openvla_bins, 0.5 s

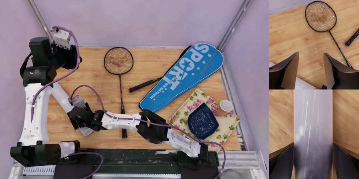R -299 163 994, -61 -9 79, 73 -45 52, 64. L -260 -142 799, 31 -51 80, 94 30 -17, 44. Camera 982, 1 -50 -86

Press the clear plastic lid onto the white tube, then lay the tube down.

128 128 129 129 129 129 255 128 128 128 128 128 128 127
